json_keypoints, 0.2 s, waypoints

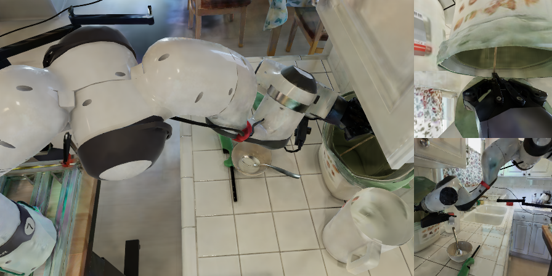R 892 147 225, 87 -37 -32, 39 92 0, 4. Camera 416 -238 834, 6 56 -83, 99 -11 0
{"arm": {"points": [787.4, 190.8, 263.7, 887.4, 135.7, 224.8, 896.7, 157.8, 224.8]}}

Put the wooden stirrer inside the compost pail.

{"arm": {"points": [808.0, 189.9, 225.0, 907.5, 139.3, 179.9, 915.0, 157.9, 179.9]}}
